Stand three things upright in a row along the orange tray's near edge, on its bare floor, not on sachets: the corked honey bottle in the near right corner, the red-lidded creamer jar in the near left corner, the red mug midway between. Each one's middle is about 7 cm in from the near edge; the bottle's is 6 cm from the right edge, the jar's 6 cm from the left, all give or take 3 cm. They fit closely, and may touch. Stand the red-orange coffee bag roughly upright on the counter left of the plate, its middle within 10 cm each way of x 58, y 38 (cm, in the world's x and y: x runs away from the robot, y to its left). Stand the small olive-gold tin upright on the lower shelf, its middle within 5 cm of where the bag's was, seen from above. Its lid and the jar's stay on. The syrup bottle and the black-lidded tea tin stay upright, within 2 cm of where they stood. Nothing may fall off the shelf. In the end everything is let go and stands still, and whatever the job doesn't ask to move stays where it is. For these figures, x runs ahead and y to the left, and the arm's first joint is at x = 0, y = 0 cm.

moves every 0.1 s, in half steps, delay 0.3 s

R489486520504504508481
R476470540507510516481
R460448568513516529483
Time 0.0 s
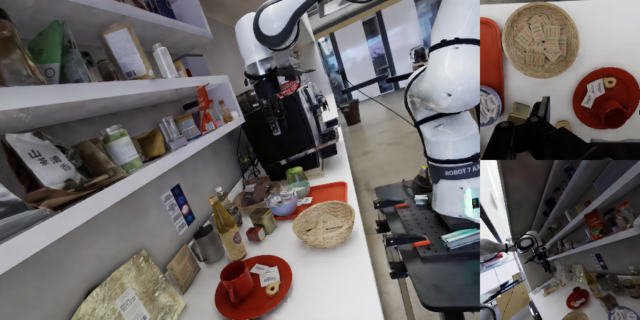C512 R522534437496600493462492408089e638457402

R453432590517522537494
R450420603521526540500
R452416607523528542500
R450414606524528540500
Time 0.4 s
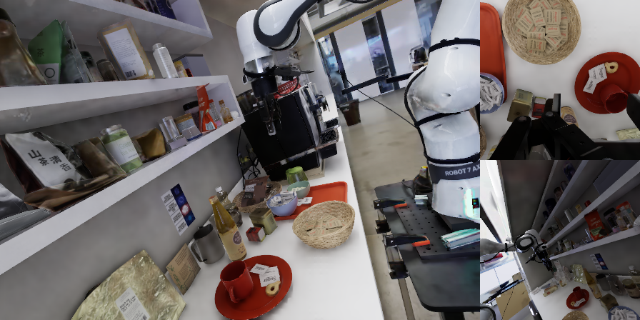C512 R517531443486599496459491409069e638457401

R450416606525528539500
R449416608527528537500
R447418606527528537500
R446418608529528537500
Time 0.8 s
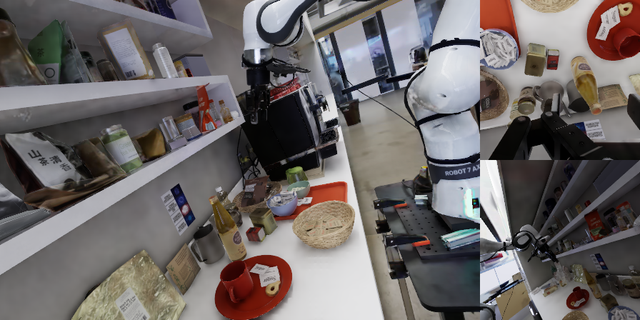C512 R508519458465593510450490414070e639457400

R440420609529528537500
R439422607529528534500
R436424608529528534500
R435422609530528532500
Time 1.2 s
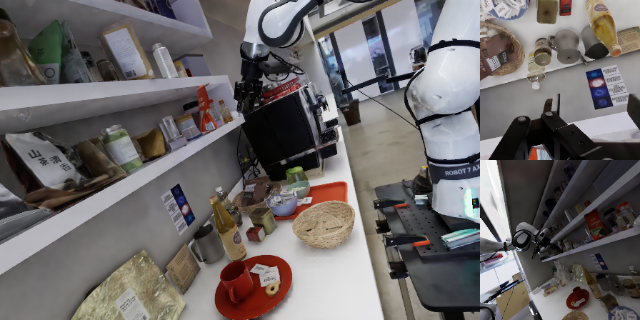C512 R500507473449581528441490420070e638457399

R433422611532528534500
R433422608532528531500
R433424608532526531500
R439430597529522528500
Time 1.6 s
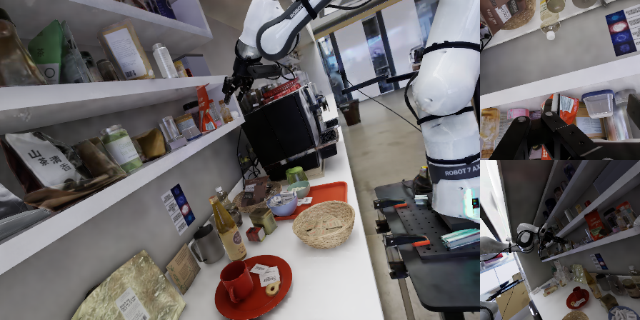C512 R492495488440565547432490427070e630456399

R444436588525520526500
R460454563515512517500
R473468537507508511500
R482476519503502505500
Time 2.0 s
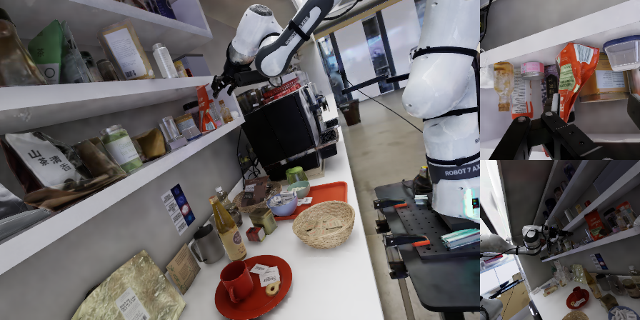C512 R484485502439546564425491435070e619455400

R488482508
R492486507
R495488506
R495492506
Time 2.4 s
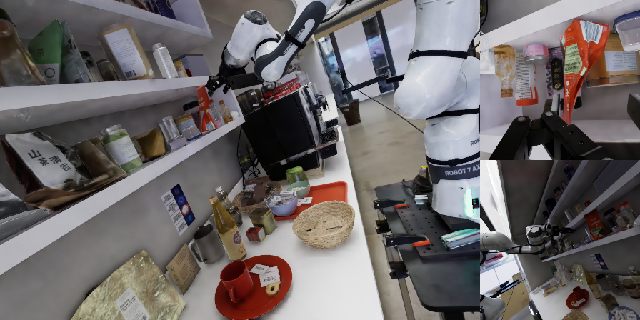C512 R481482508439541568423490437070e613455402

R496496505
R497498503
hold
hold
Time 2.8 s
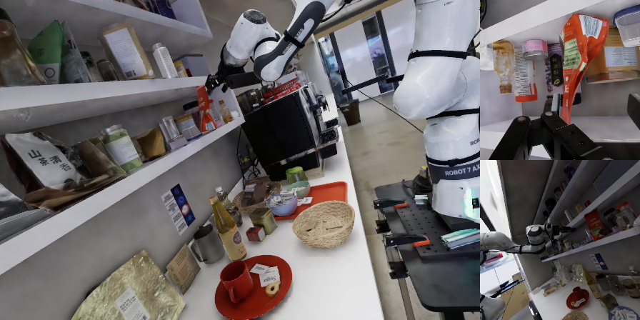C512 R480480508439540569423490437070e612455403

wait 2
R488510524498500509500
R475520550496502515500
R467526566493502518500
R456526580492500519500
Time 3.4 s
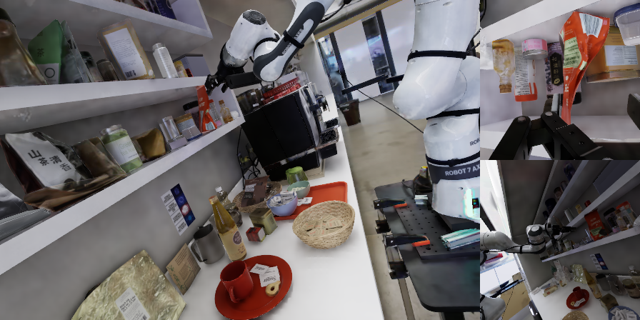C512 R480480509439539569423490437070e611455404

R448520584492500519500
R444512581492498519500
R436502579493498515500
R429496579495498509500
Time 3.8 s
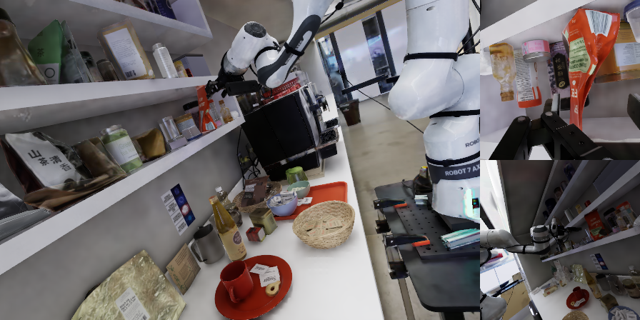C512 R477485517438536569423483439070e607456412

R429496571
R435496561
R441500547
R456502529503498497460
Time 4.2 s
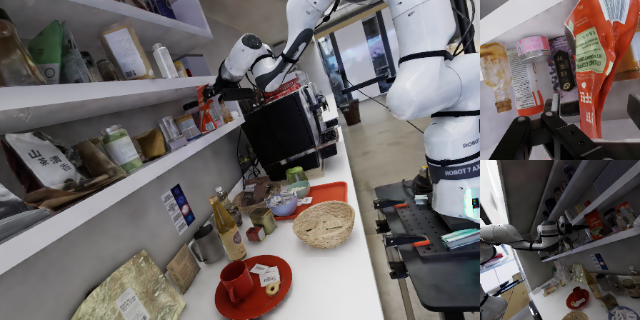C512 R470486529435534568424476439070e604459427

R467502515504500495460
R479502504504500495460
R486502499502500494460
R488502496502500494460
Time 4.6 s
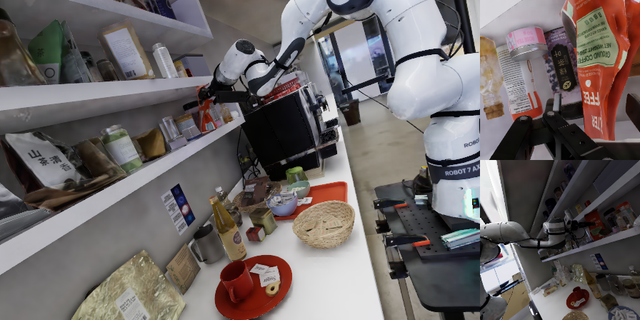C512 R464485537434533567425473439063e601462438

R491504495502502494462
R491506495502502494472
R494506498501500496481
R500506500500500497484
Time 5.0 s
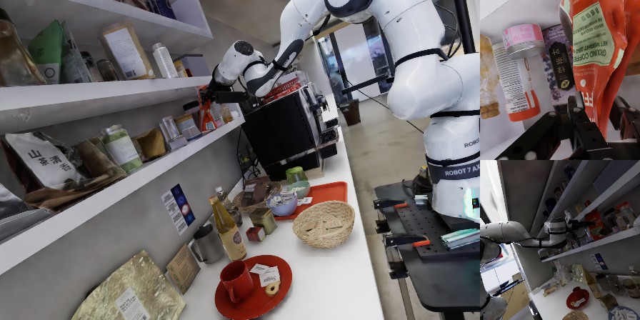C512 R463485537434532567425474439024e600463439

R502506501498500499484
R503506503497500500485
R503506503
R502506501
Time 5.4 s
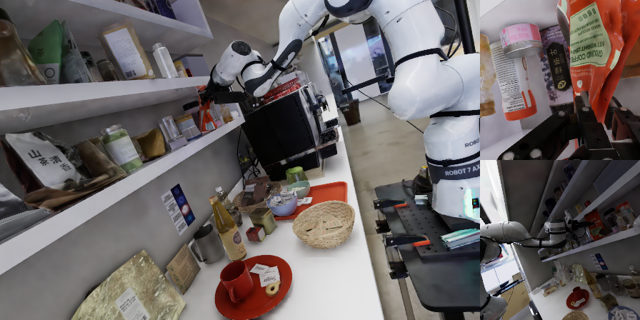C512 R462485536435533568425476439016e600463439

R502506501
R502506501
R525504482
R547504461
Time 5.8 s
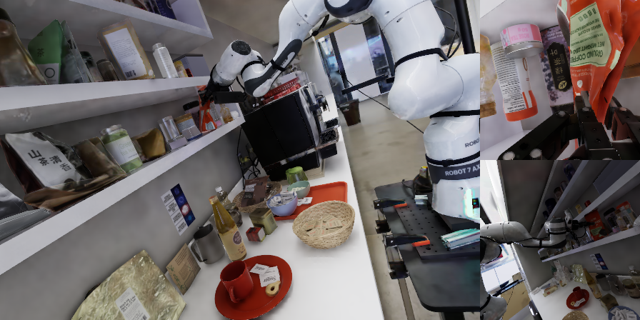C512 R462485537435533568424476439015e599463439

R565502445
R584502429
R595502420
R601500417
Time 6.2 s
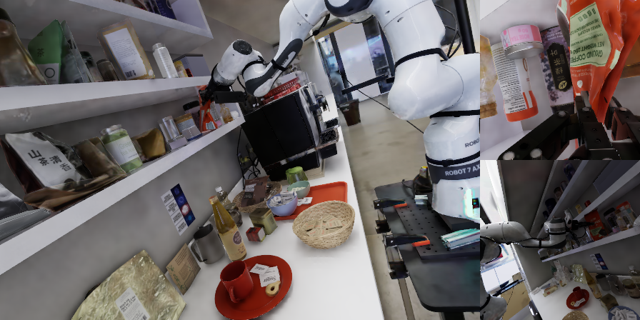C512 R462485536434533567425475439015e600463439

R601500420503504497490
R593498426503504497490
R584498434504504498490
R569498440
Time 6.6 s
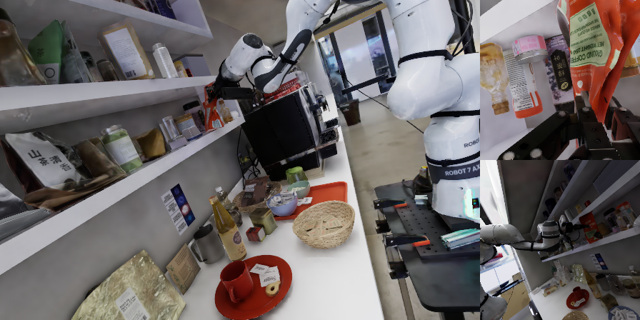C512 R472485527433534566426474438015e604458426

R557496449
R547494455
R537494461
R530494463
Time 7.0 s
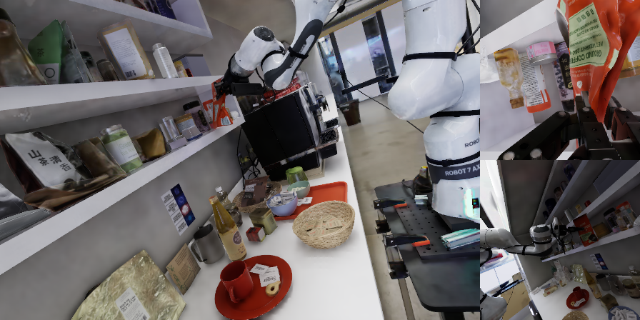C512 R482486521434534567425475439015e608455413

R528494466
R525492466
R524488468
R518486471
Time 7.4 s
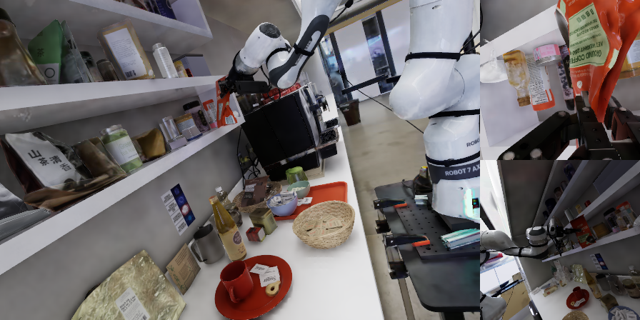C512 R486486518435534568424475439015e611455407

R515486476
R510486478
R508486481
R507486482
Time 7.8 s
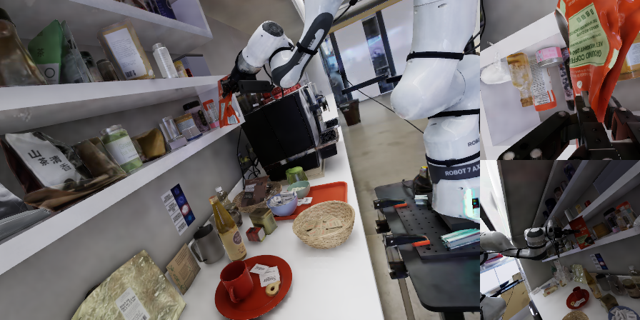C512 R489487516435535568424476440015e612455405

R507486482
R505488484
R506492489
R504496495
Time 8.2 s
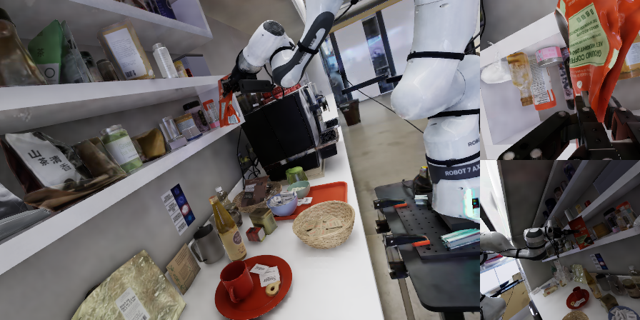C512 R489486515435534568424476439015e613455404

hold
hold
R497502503
R497502503
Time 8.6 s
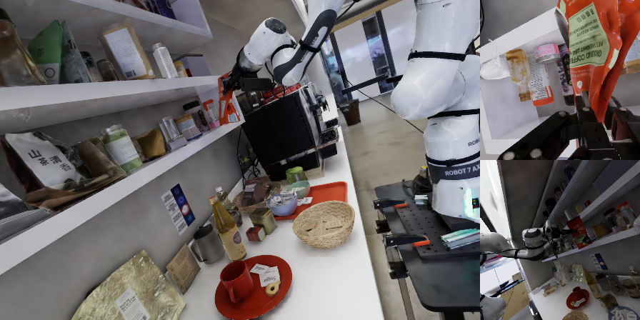C512 R490485513434533568425476439015e613455402

R497500503
R490514477
R483526451
R481536431
R486538419501504498490
R490538414501506498490
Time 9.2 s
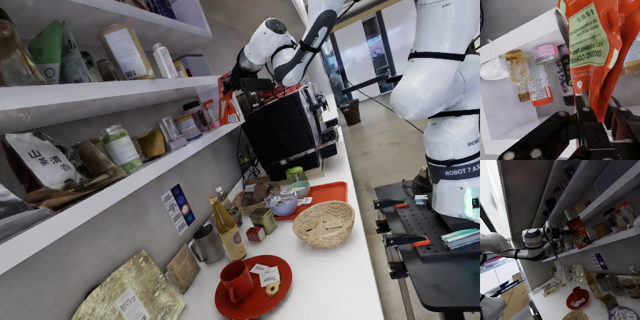C512 R489486512434533567425476438015e613455400

R494538415501508498490
R495536414503508500490
R494536415502508501490
R494534418503508503490
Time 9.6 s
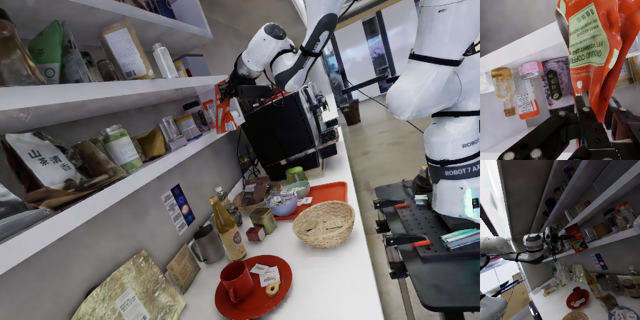C512 R484492500433534566426476437015e608457392

R494532418503508503490
R493532420503508503490
R492530421503508503490
R492530421503510503490
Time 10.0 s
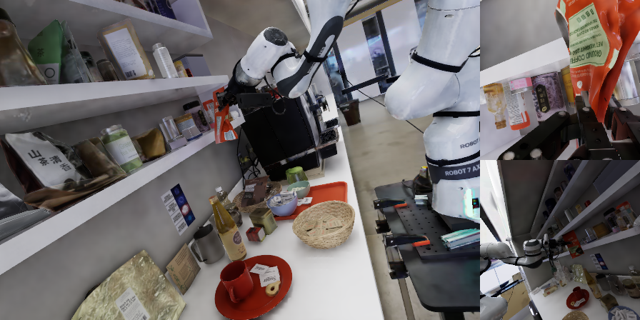C512 R481499486434535566425476438015e606460380

R490530420503510503490
R489528419503510503490
R487528417503510503490
R487528417503510503490
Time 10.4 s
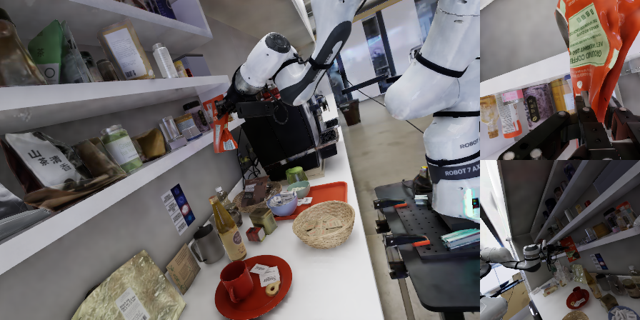C512 R479505474434535566425476438015e605465369

R487528417503510503490
R487528417503510503490
R486528416503508505490
R484526418503508505490
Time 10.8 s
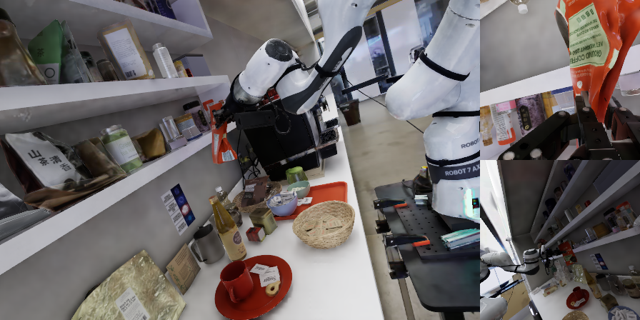C512 R476511461435535567424476439015e606470361

R484526418505508504490
R484526418505508504490
R483524416503508505490
R481524415503508505490
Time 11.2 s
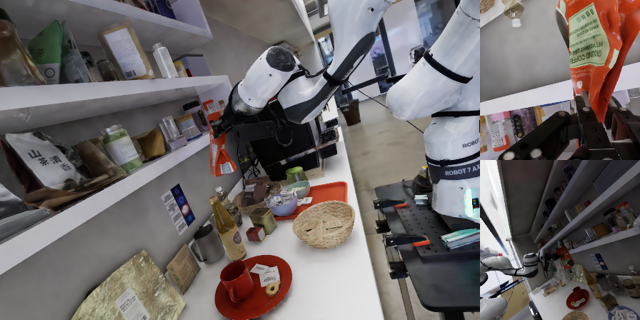C512 R473518448435535567424476439015e608475354

R478522413503508505490
R475520413503508505490
R474518412503508505490
R472518410503506505490
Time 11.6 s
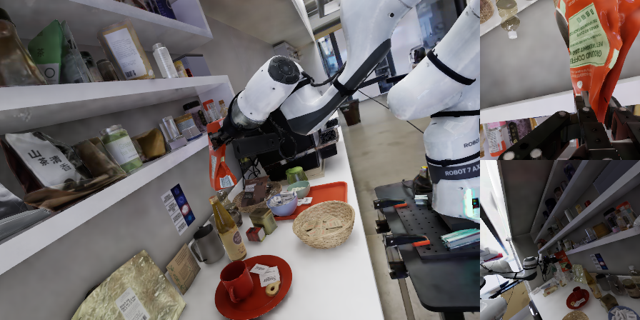C512 R471525436436536568423477440015e611480349

R472518410503506505490
R471520409503506505490
R471522409503506505490
R471522409503506505490
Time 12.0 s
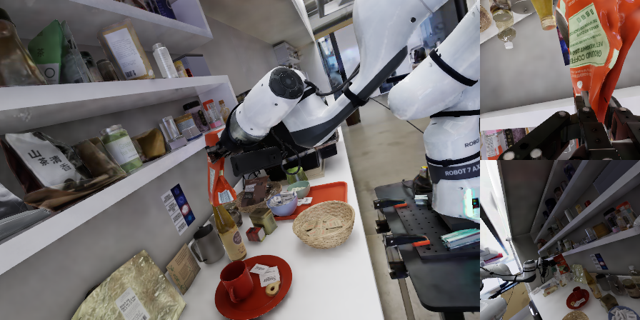C512 R468531423437536569422477441015e612484345

R471524409503506505490
R469526411502506507490
R470526414502506507490
R468530415504506508490
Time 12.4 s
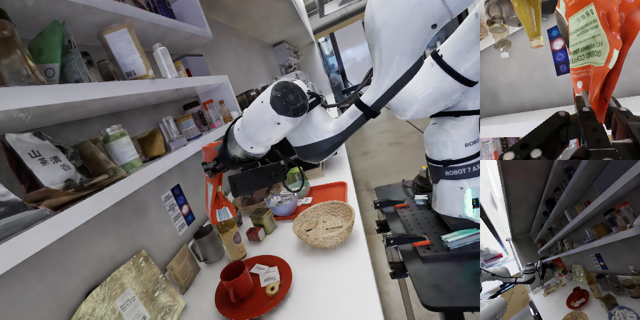C512 R465538411438536569422478442015e613487342

R466534418505506507490
R465536420505506507490
R465540423504506508490
R465542423504506508490
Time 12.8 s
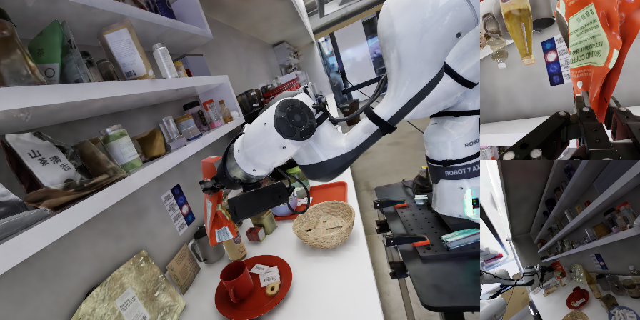C512 R463546398438536570422478442015e612491339

R465544425504506508490
R465550428504504508490
R467554430504504508490
R467556432504504508490
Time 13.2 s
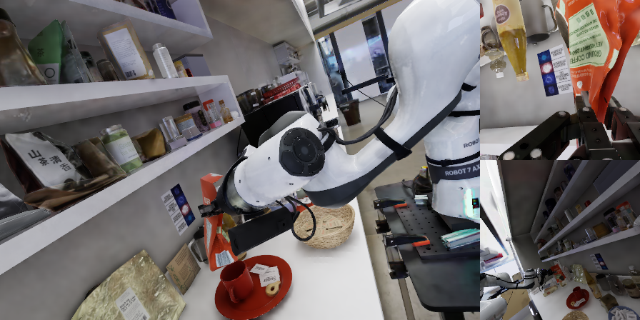C512 R460555388439536570421478443015e610497336

R469562439504504508490
R470566445502504507490
R470568448502504507490
R471570450504504508490
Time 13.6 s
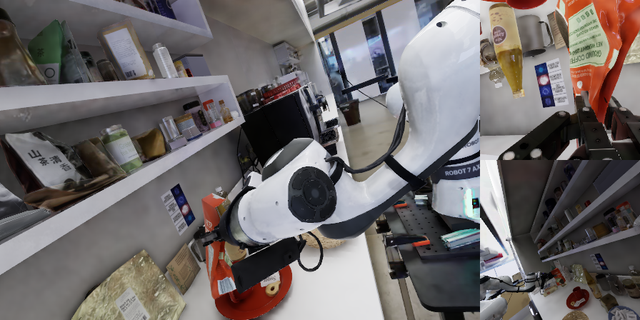C512 R458566380439536571421478443015e607504333

R472570452504504508490
R472570452504502508490
R474572453502502507490
R474574453501502508490
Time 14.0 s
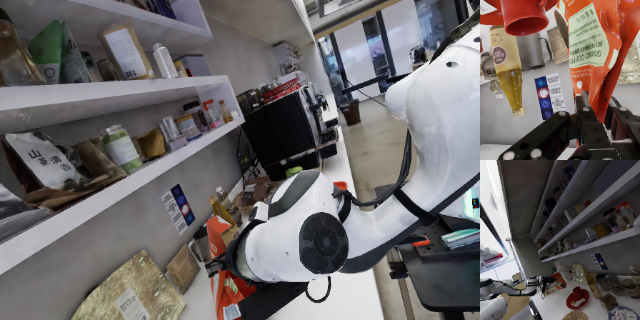C512 R456580375440536571420478444015e603512331

R474570453501502508490
R477546458501502508490
R479536462502502507490
R481528466502502507490
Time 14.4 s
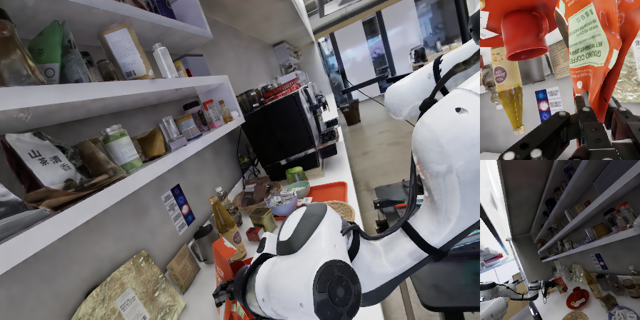C512 R455593372440536572420478444015e600521329

R482526468499502507490
R484524469499502507490
R485518467499502507490
R487510469499502507490
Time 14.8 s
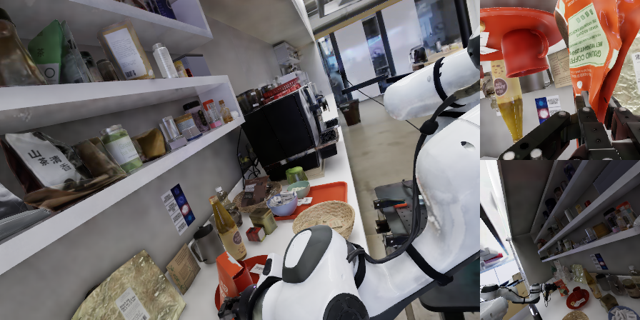C512 R453602371440535572420479444015e598527329

R487506469499502507490
R488504470499502507490
R488506470501502506490e487502503
R490506471e486500504
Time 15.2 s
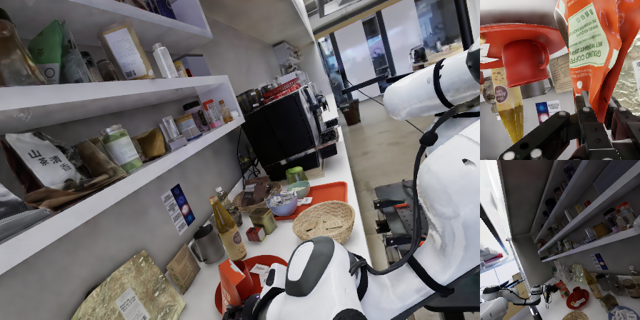C512 R453607370440535572420478444015e596531329

R488506470
R488506470
R490504471
R491504470500498503540
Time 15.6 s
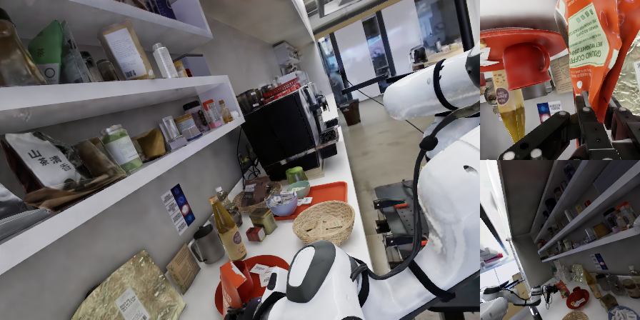C512 R453608370440534573420477445015e596532329

R491504470500498503540
R491504472497498503540
R494496482500500503533
R493486492500500503523
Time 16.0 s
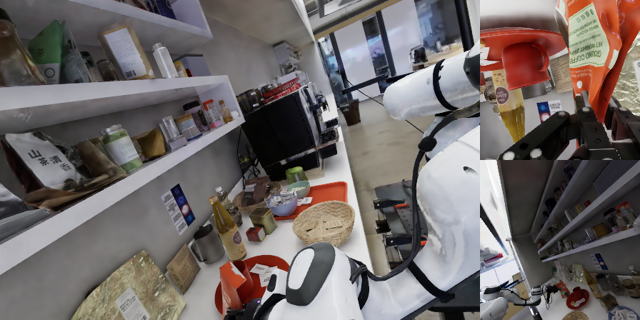C512 R452609369440534573420477445020e595532329

R497486497500500503514
R500488503500500500505
R502490504
R502492504
